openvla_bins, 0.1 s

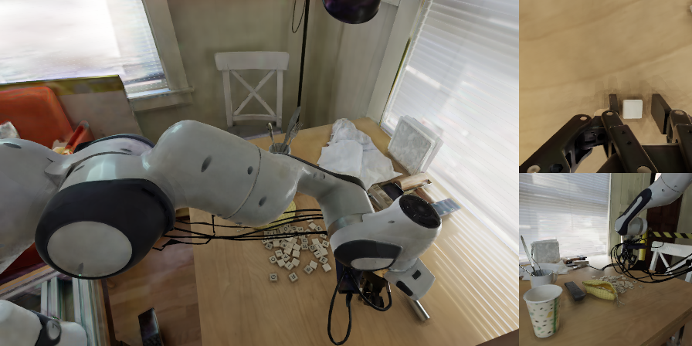R 266 303 658, 1 71 71, 12 -70 70, 38. Camera 705, -3 -71 -71

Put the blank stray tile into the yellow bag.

128 128 128 128 128 128 108
